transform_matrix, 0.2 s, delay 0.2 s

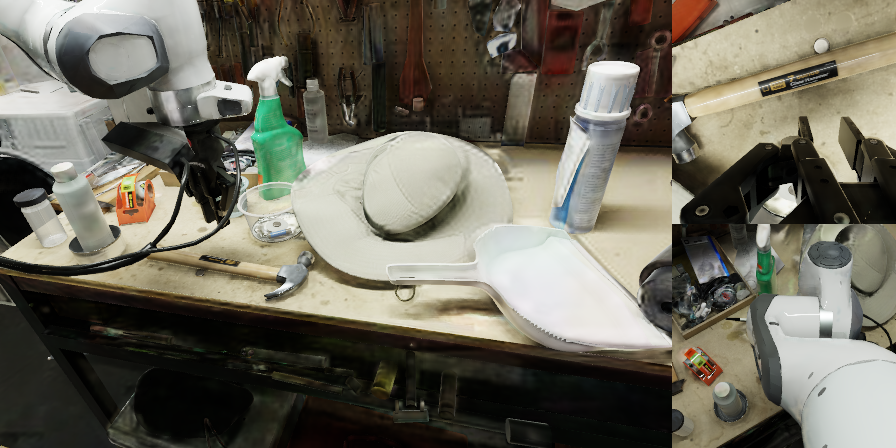R 464 -250 84, 0 2 -100, 34 94 2, 27. Camera -18 -617 437, 78 27 -56, 27 -96 -8
matrix: -0.939 0.345 0.001 0.464 0.344 0.939 0.019 -0.250 0.005 0.018 -1.000 0.084; gripper: 0.027

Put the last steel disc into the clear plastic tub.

matrix: -0.998 0.062 0.006 0.408 0.062 0.998 -0.001 -0.223 -0.006 0.000 -1.000 0.045
